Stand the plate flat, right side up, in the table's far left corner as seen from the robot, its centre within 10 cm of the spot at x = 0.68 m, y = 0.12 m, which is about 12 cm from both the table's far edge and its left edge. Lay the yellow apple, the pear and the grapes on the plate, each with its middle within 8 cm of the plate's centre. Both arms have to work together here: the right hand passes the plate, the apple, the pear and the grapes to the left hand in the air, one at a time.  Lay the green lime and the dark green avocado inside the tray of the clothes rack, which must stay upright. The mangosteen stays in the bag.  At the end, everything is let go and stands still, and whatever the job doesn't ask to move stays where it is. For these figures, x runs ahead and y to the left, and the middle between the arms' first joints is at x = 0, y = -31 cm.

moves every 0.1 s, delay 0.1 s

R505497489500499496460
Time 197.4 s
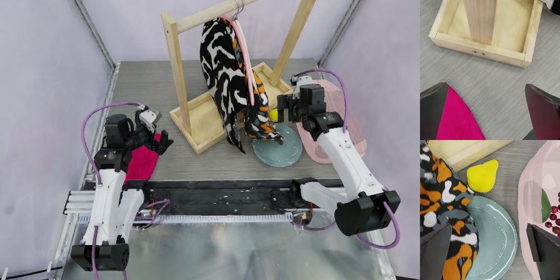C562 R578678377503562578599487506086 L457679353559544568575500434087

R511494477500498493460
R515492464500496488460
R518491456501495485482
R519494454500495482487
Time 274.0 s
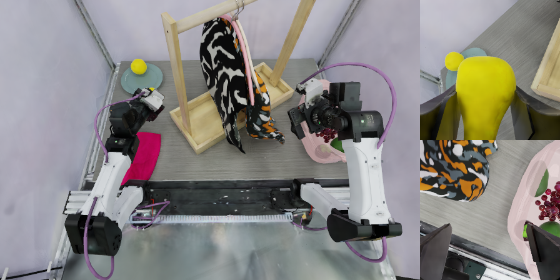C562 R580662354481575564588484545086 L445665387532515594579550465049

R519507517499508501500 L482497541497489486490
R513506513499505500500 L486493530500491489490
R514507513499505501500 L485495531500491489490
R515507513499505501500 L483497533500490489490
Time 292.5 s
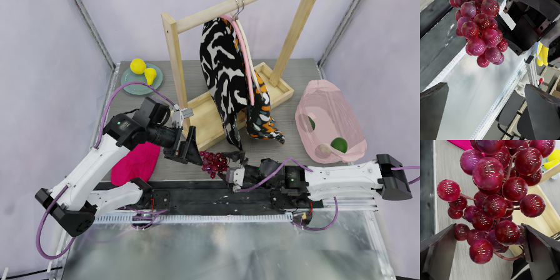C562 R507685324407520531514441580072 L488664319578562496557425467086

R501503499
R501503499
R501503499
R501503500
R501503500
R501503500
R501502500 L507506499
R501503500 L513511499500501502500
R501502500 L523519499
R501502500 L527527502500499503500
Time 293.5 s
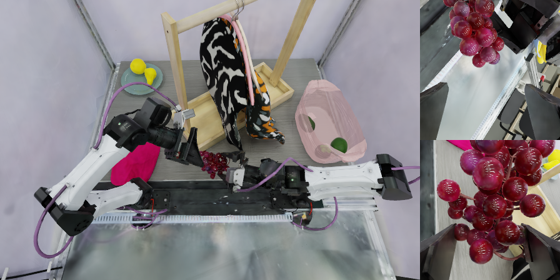C562 R507685324407520531514441580072 L490663316579561493555425463086

R501503500 L526530506500496504500
R501502500 L524526510500494503500
R501502500 L522522512501493502500
R501502500 L519520510501494501500
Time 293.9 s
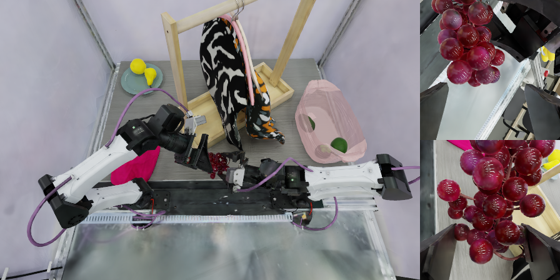C562 R507685324407520531514441580072 L497669315578562491556426462086

L516519509500495502500
L514518508500495502500
L512517508500495502500
L511518506500495502500
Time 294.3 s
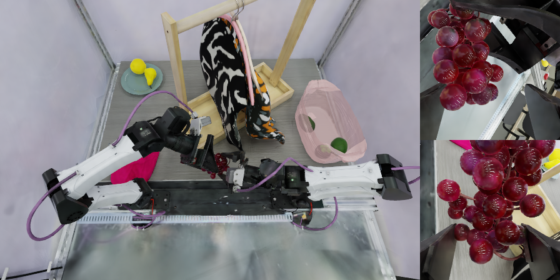C562 R508686324407521531513441580072 L501672316578562492555426462086

L510518506500495502500
L510518506500496503500
L508516506500496503500
L506514506500496503500
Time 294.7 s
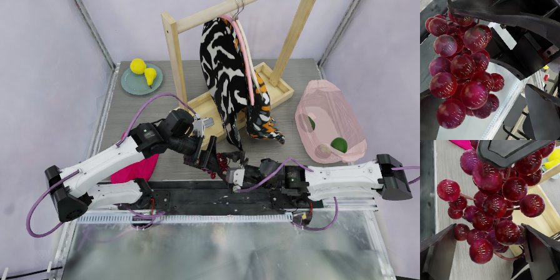C562 R508685324407520531513441580072 L503673316578562493556426462086

L503512506500496502500
L502512505499496502500
L502512505499496503500
L501513505499496503500
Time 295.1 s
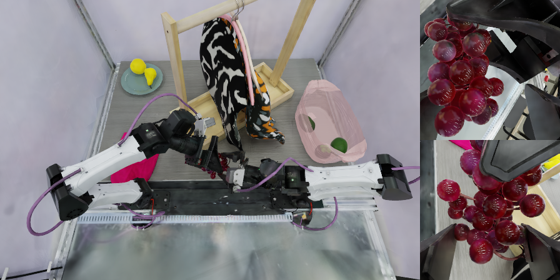C562 R508685324407520531513441580072 L504674316578562493556426463086

L501511504499497503500
L501508503
L501503502
hold
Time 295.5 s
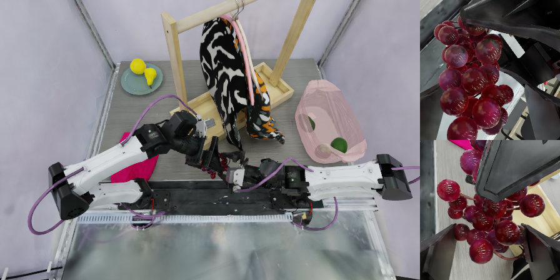C562 R508685324407520531513441580072 L504677318577564495559427465086

hold
hold
hold
L499500499500500500460
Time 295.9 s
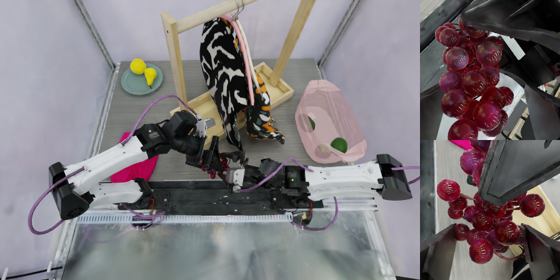C562 R508685324407520531513441580072 L504677318577564495559427465086

L499500499500500500460
L499500499500500500460
L500499498500501499460
L500499499500501499460
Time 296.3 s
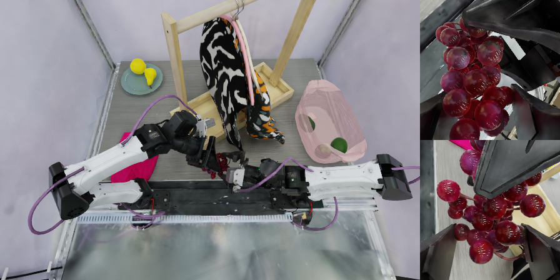C562 R508686324407520531513441580072 L504677318576564496559427466053

L500500499500501499460
L500499499500501499460
hold
hold
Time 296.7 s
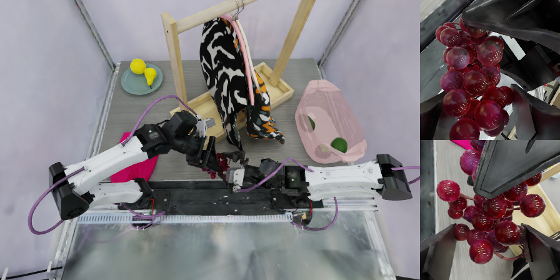C562 R508686324407521531513441580072 L504677318577564496559427466053

R499500500500499500515
R500500500500500500515
R499500499500499500515
L500497499
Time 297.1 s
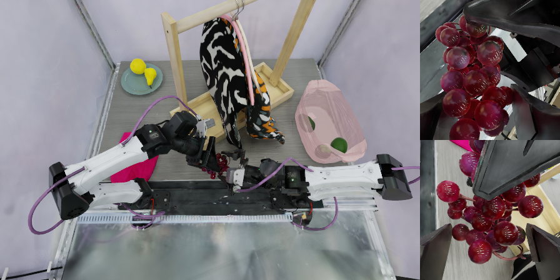C562 R508686324407520530513441580086 L504677318576565495559427466053

L500497499
L500497499
L500497500
R509499497 L493491501
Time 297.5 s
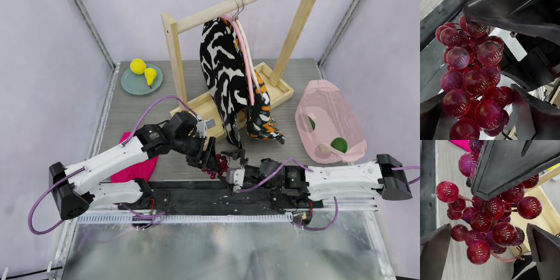C562 R507685324407520530513441580086 L504677317577564495559427465053

R518498494 L486486502
R530495496498502497500 L473481504502498501490
R537499499495504493500 L462478506503496503490
R530510503495505489500 L468482504503497504490
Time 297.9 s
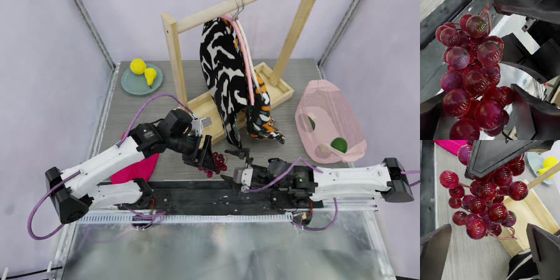C562 R513679322405514529516443580086 L498674319577564498559427465053

R530511508490509486500 L465489506504495506490
R532508512487512484500 L463497508505493509490
R531503513488512487500 L466500509504493509490
R538499512486515488500 L464500515507490511490
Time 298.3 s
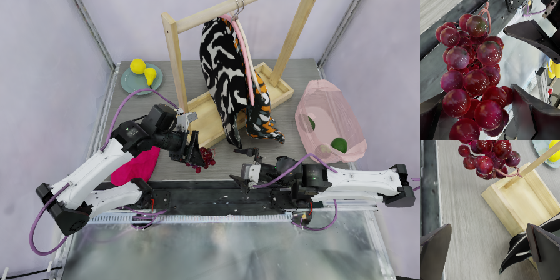C562 R521678324409524534517449584086 L488671322574567506564431466053

R543503510484517487500 L463502519509489512490
R551504510483521486500 L459506527511486515490
R556503511483524487500 L457508531511485516490
R545507509488519489500 L468506523508490514490
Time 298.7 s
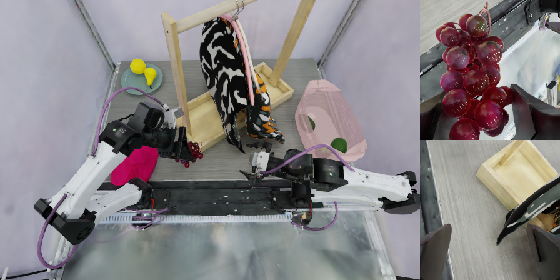C562 R531675326416535542527459587086 L478672328567572520574440469053

R545509510489520489500 L469506525508491514490
R546509511490522489500 L468506528508490514490
R540504510493519491500 L472504525507491513490
R540500512494521493500 L469504530508489514490
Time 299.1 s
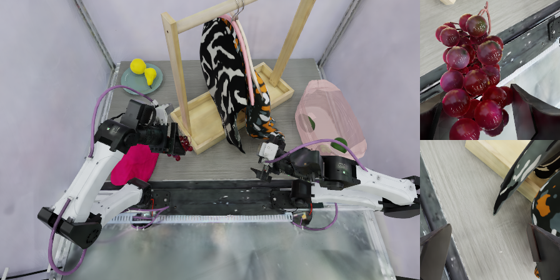C562 R541676329427545551539466586086 L470674335557576532582450473053

R541501513495522493500 L468505532508490514490
R537500512496521494500 L471504530506491513490
R536498514497522494500 L468504536507490514490
R536499515498522494500 L470503539508491514490
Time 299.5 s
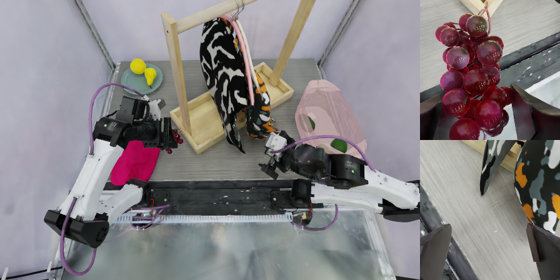C562 R549676332437549560552469580086 L463677342546580539589459478053

R534499516498521494500 L471501539509491513490
R534499517499522494500 L469500544510490513490
R533498517499522493500 L469498546511490513490
R530498515499520493500 L471497545511491512490
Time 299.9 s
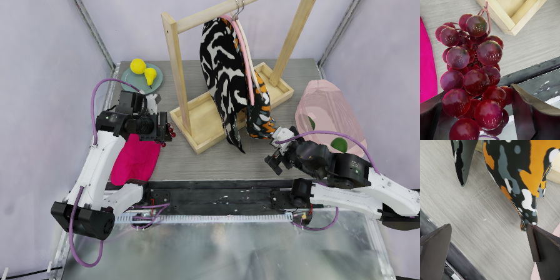C562 R556675336451551570566470568086 L456680351535582545594469483053

R531497515500521494500 L471497548511491512490
R532497515500522494500 L470497550511491513490
R530496513500520494500 L471495547511491512490
R531495514500521494500 L470495549511491512490
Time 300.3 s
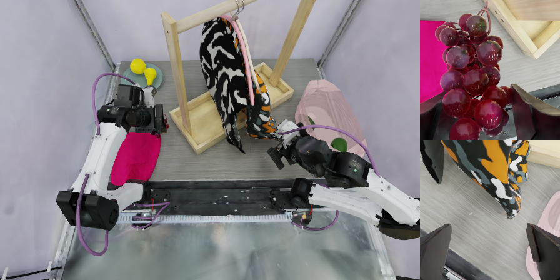C562 R563675341466552578578469555086 L449682362525582551597478487053

R532496513500522494500 L469494550512491512490
R530496512501520494500 L471494548511491512490
R531495512501521495500 L470494550511491512490
R532494512501521495500 L469493552512490513490
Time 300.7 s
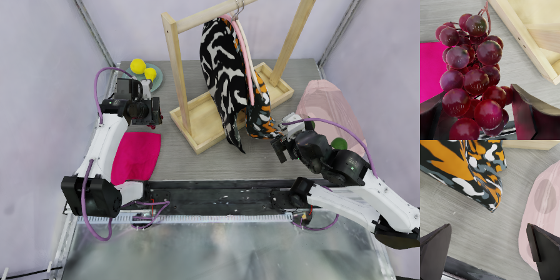C562 R569674345482553583585467540086 L443684372516581556599486491053

R531493512501521495500 L469492549512491512490
R530492512501521496500 L467492551512490512490
R529491513502521496500 L466492552512490512490
R527490512502519497500 L468490550512490512490
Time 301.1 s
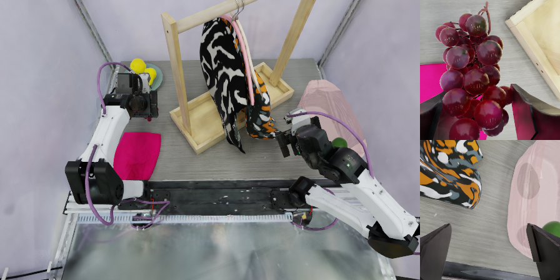C562 R577675348500554584591465523086 L437686383507579561600494495053

R529489513503520497500 L468491551512490512490
R529488513503520497500 L467491551513490512490
R527488512504519497500 L468489549512490512490
R529489513503520496500 L466490551513489512490
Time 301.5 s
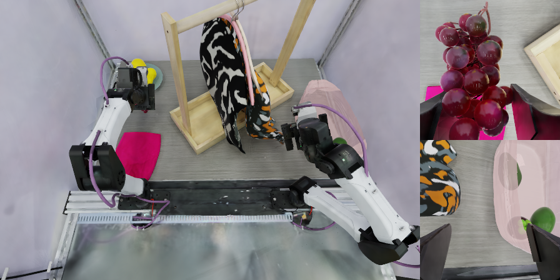C562 R585674352517553583593464505086 L431688395498575566600502500053

R530489513503520496500 L465489552513489513490
R530490512503520497500 L467489549513490512490
R532490512503520497500 L465489550513489512490
R532490512504520497500 L464489551513489512490
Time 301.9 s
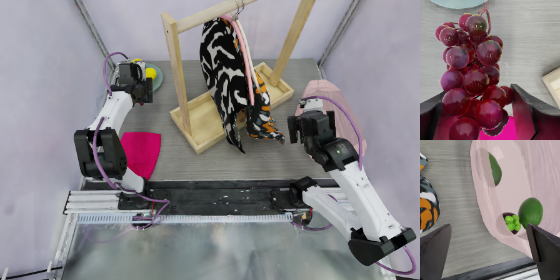C562 R592674355532552579592462488086 L425691406490571570599510505053

R530490511504519497500 L466488548513489512490
R532492511503520497500 L464489549513489512490
R534494510503521497500 L464489549514488513490
R533494509502520497500 L465488547513489512490
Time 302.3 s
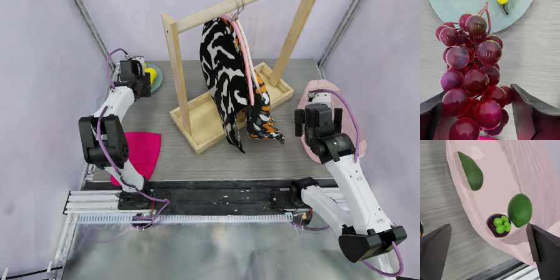C562 R601674359546551572588462471086 L419693417481565573598517510053

R535496508503521497500 L464489548514488512490
R536498508503521498500 L463489548514488512490
R534498507503520498500 L464488545514488512490
R538503506502521498500 L464491546514488512490
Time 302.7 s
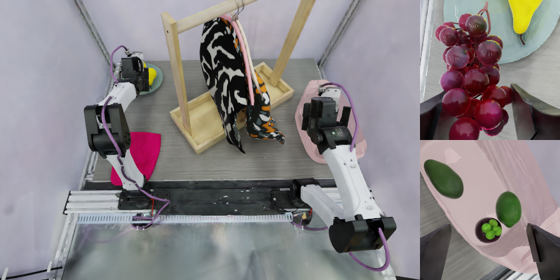C562 R611676362560551562580462454086 L413696429473559576596523516053

R537507506501520499500 L464492544514488512490
R536509504501519499500 L465491543514488512490
R532512501501517499500 L468492536514488511490
R525513499501514499500 L471491529513489509490
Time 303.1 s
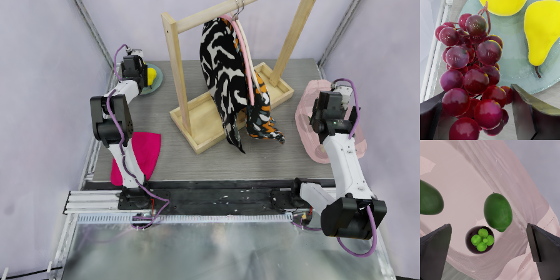C562 R620680364569552551572463441086 L407701439465552578593530521053

R521513497500512499500 L475489524512490508490
R519514495499510500500 L477487522511491506490
R516514494497509500500 L478486519510491506490
R513513494497508500500 L479486516509491505490
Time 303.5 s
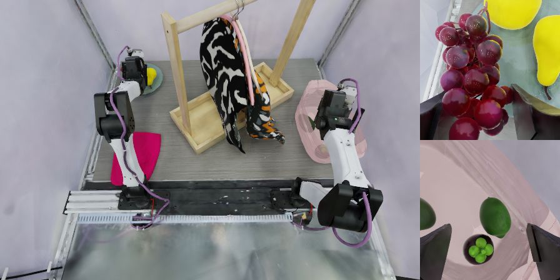C562 R626682365572552546567465434086 L405703444462547580591532525053

R510512495497506500500 L480487514508491505490
R509513494497506500500 L481488513508491505490
R510513493497506500500 L481489513508492505490
R509513493497506500500 L481490512508492504490
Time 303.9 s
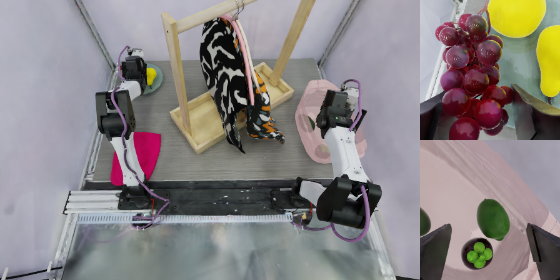C562 R628684365574552543564465432086 L403704446460544580590533526053

R507511494497505500500 L482489511507492504490
R504509494496504500500 L483486509507492503490
R503507494497503499500 L484484508507492503490
R503507493496503499500 L485484507507492503490
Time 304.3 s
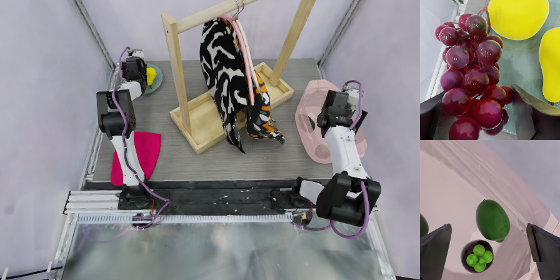C562 R629685365574553542563466431086 L403705447460544580590534527053

R503506493497503499500 L485484507507492503490
R503506492496503499500 L485485507506492503490
R503506492496503499500 L487487506505493502490
R503504493497502499500 L490492503503495502490
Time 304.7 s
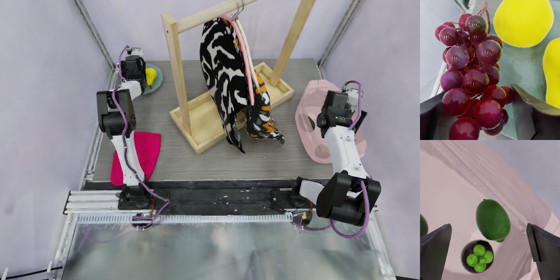C562 R629686365575553541563465430086 L400702449456539581588535532053

R502503494497502499500 L494498500501497501490
R501502496 L498502499
R500500498 L501504499
L502503499
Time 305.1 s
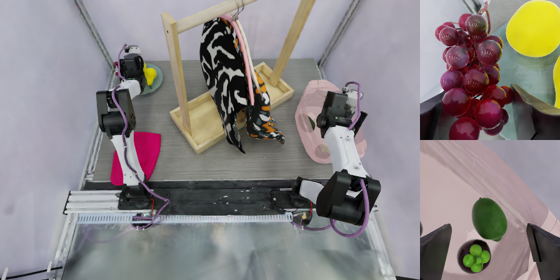C562 R630687364576552538561463430086 L398701449452537580587535535053

L502502499
L502502499
L502502499
L502502499
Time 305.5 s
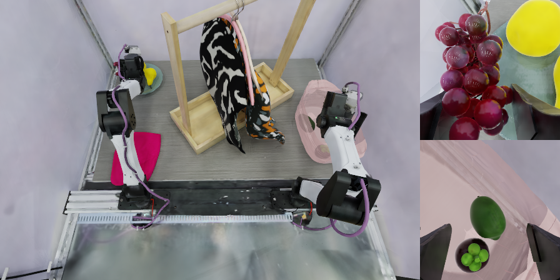C562 R630687363576553537561462430086 L398701449452538580587535535053

L502502499
R500498501 L502502499
R500498501 L502502500
R500498501 L502501500
R500498501 L502501499
R500498501 L502502499
R503506502501503503500 L502510501500500499490
R507514503500507505500 L502519503501499498490
R512527503498511507500 L502527504
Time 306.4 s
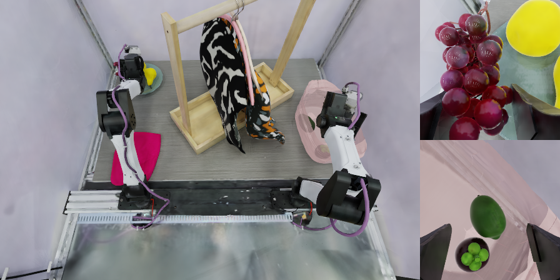C562 R630689363576555535560463429086 L398701449452537580587535536053

R516534504496513508500 L502535503
R517536502495513508500 L501537501500499498490
R517535502495512507500 L501533501
R511521503498508505500 L501520502
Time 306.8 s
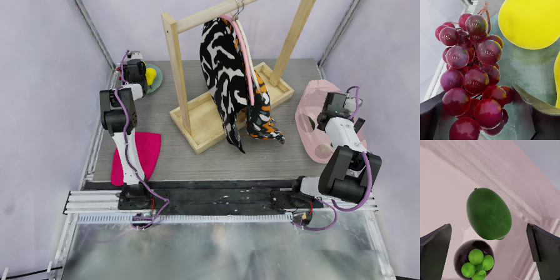C562 R635703361574564518553459426086 L399712450452539579587534536053

R510517503499506504500 L501509502
R509513504499505503500 L501502501
R508510505500504502500
R507513503499504503500
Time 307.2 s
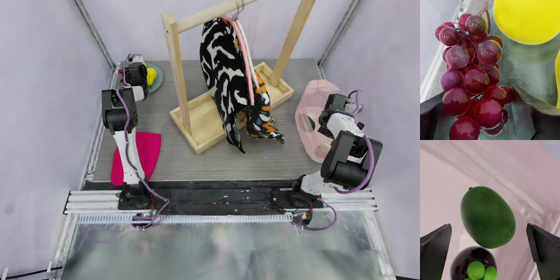C562 R638709360573568509550456425086 L399714450452538579587533536053

R506512503499503502500 L501502499
R507511502499503502500 L501503499
R505507504 L501502500
R504504504500501501500
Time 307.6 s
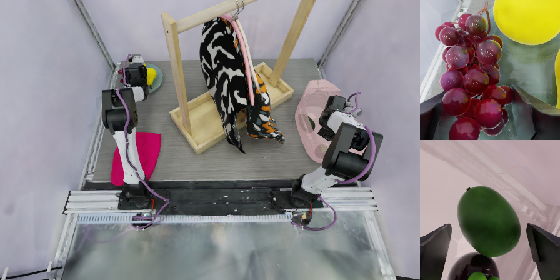C562 R639714358571570503549454426086 L399714450452538579587533537053

R504503504501501501500
R504505503500501501500
R503506501498500501500
R503507500498500501500
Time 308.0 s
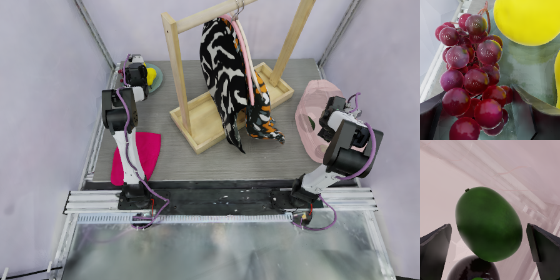C562 R639715358570571501549453427086 L399714450452538580587532537053

R503505501498500501500
R503503501
R502501502
R502499503
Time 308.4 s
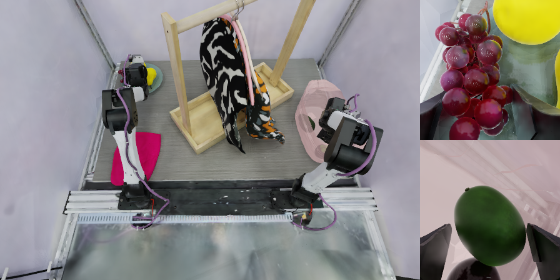C562 R639717357570572499549451428086 L399714450452538579587532537053

R502498503
R502498503
R502499503
R502498503
R502499503
R502499503
R501500502
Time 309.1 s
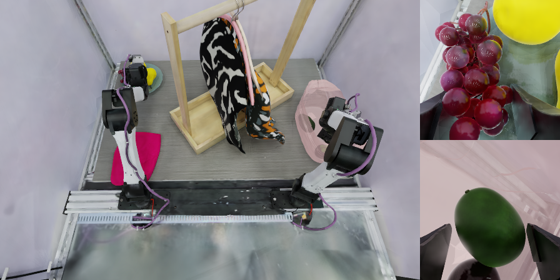C562 R640717358570572499548452427086 L399714450452538579587532537053

hold
hold
hold
R500500500500499501460 L500499500500499500516
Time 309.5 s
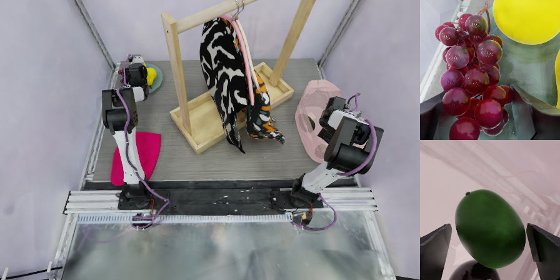C562 R640717358570572499549452427086 L399714450452538579587533537053

R499500500500499501460 L500500499500499500516
R499501500500500501460 L500500500500499500515
R499501500500500500460 L500500500
R499500500501500500460
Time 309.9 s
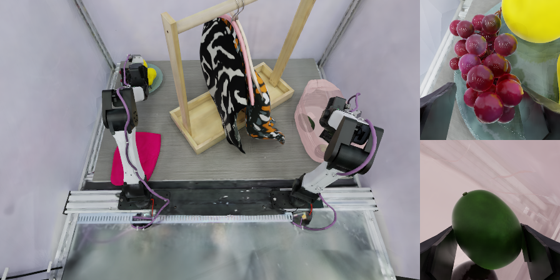C562 R640717358570572499549451428068 L398714450451538579587533538068

R499500500500500500460
hold
hold
hold
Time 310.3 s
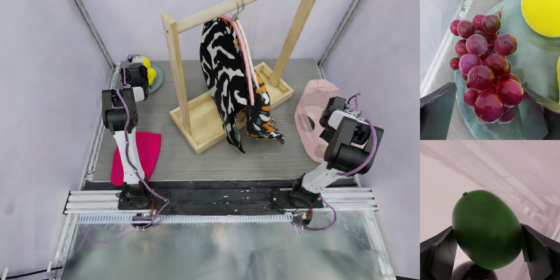C562 R640717358570572499549452428068 L398714450451538579587532538068

R499493502501500500490 L503493495
R498486504502499499490 L506486489
R495475507505498498490 L511476481
R492466508508497497490 L515466474
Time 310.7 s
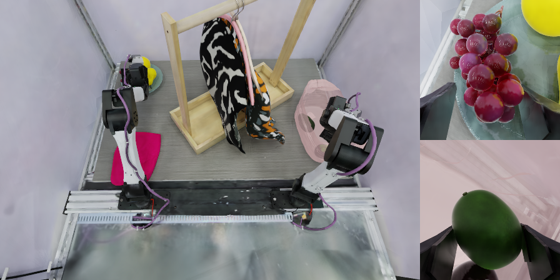C562 R640715359570571500549452427068 L399715449451539578586533538068

R486456509513495495490 L516447474
R483451509517494494490 L515434477
R481451507520493493490 L512429479
R479454503521493493490 L510433478
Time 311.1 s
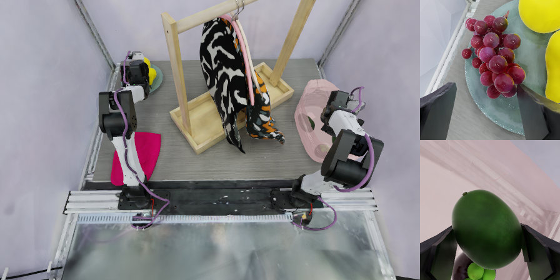C562 R637700363574565517551462423068 L403699444451536580586532539068

R479460499519493494490 L507458482
R479464498518493494490 L505476488497501500500
R485476499513494496490 L503490492497501500500
R483480507506492499490 L503496493497501500500
